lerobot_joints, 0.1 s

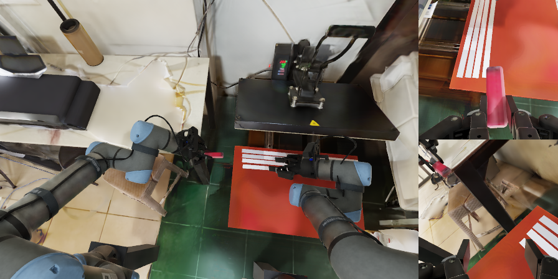R joints -92 -111 -130 -15 148 -40, 474 -284 273, 16 84 -51, 76 -44 -49, 60. L joints -99 -102 -119 -35 50 68, 474 -19 313, 8 -66 -75, -99 -13 1, 22. Camera 195 -122 1183, 36 12 -92, 14 -99 -7
{"right_j1.pos": -92.1, "right_j2.pos": -110.5, "right_j3.pos": -130.2, "right_j4.pos": -15.3, "right_j5.pos": 148.2, "right_j6.pos": -40.1, "right_grip.pos": 68, "left_j1.pos": -98.7, "left_j2.pos": -101.8, "left_j3.pos": -119.4, "left_j4.pos": -35.4, "left_j5.pos": 49.9, "left_j6.pos": 67.9, "left_grip.pos": 25}

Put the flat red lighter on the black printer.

{"right_j1.pos": -96.8, "right_j2.pos": -117.1, "right_j3.pos": -132.1, "right_j4.pos": 2.2, "right_j5.pos": 151.2, "right_j6.pos": -13.5, "right_grip.pos": 79, "left_j1.pos": -90.4, "left_j2.pos": -95.4, "left_j3.pos": -121.6, "left_j4.pos": -40.9, "left_j5.pos": 50.7, "left_j6.pos": 69.2, "left_grip.pos": 0}
